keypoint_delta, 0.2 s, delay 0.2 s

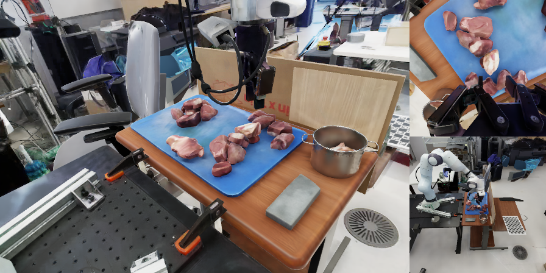R 87 241 510, -1 100 0, -21 0 98, 45. Camera 358, -6 54 84, 99 11 0

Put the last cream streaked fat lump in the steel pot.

R485527498498500487502500515
